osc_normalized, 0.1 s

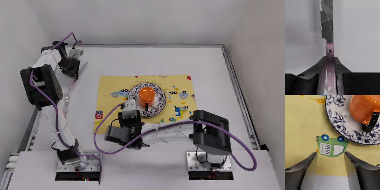R 183 66 95, 86 9 -51, 12 -99 3, 44. L 459 398 52, 31 -12 -94, -27 -96 3, 12. Camera -111 12 851, 49 0 -87, 0 -100 0

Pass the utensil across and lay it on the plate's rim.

[0.019, 0.041, 0.035, 0.001, -0.024, 0.015, 0.02, -0.006, -0.069, 0.021, -0.004, 0.005, 0.025, 1.00]
